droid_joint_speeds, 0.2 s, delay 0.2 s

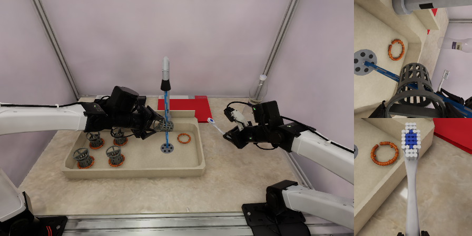R joints 16 49 33 -27 -15 -13, 249 -281 140, 60 45 -67, 58 -81 -2, 13. L joints -53 97 70 -8 5 -86, 286 -4 178, 42 -70 -58, 29 -50 81, 58. Camera -199 -35 638, 75 -7 -66, -7 -100 2

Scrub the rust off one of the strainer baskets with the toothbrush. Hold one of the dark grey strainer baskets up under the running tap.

[-0.26, 0.17, -0.36, 0.43, -0.11, -0.26, 1.00, 0.00, 0.00, 0.00, 0.00, 0.00, 0.00, 0.81]
